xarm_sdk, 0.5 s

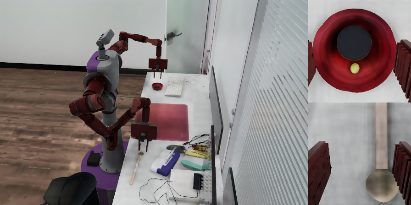R 301 -349 78, -4 -43 -90, -99 10 -1, 39. L 310 514 110, -1 -38 -92, -100 1 1, 49. Camera 493 -1560 1264, -8 82 -56, 99 10 0
right.set_servo_cartesian([300.7, -349.3, 77.8, -179.5, -25.6, -96.1])
right.set_gripper_position(364)
left.set_servo_cartesian([310.1, 514.4, 109.9, 179.5, -22.4, -90.3])
left.set_gripper_position(454)

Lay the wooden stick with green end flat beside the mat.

right.set_servo_cartesian([302.3, -347.9, 79.9, -179.3, -25.5, -96.1])
right.set_gripper_position(368)
left.set_servo_cartesian([311.4, 513.9, 111.6, 179.6, -22.3, -90.1])
left.set_gripper_position(445)
